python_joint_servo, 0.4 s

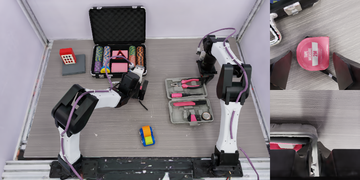R joints -2 138 115 -69 0 -4, 425 -314 23, -2 1 -100, 5 -100 -1, 9. L joints -38 112 58 12 -13 -10, 387 39 25, 71 -28 -65, -37 -93 -1, 76. Camera -156 19 971, 49 2 -87, 0 -100 -2
right.servo_j([-0.028, 2.405, 2.015, -1.203, -0.008, -0.074])
right.gripper.move(0.009)
left.servo_j([-0.670, 1.946, 1.006, 0.217, -0.221, -0.175])
left.gripper.move(0.076)

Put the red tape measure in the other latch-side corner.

right.servo_j([-0.018, 2.385, 2.007, -1.197, 0.001, -0.063])
right.gripper.move(0.000)
left.servo_j([-0.664, 1.955, 1.007, 0.238, -0.209, -0.157])
left.gripper.move(0.073)
